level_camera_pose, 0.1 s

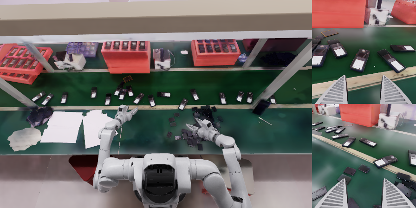R 239 1131 493, -47 57 68, 83 1 56, 73. L -224 1188 655, 29 57 77, 95 -12 -28, 72. Camera 1269, -2 86 50, 100 3 0
R560783373453557568583501556073 L444797414529557577595488472072

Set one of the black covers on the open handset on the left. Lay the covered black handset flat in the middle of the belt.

R559783375450559563578500563073 L443798421531558575594492467072
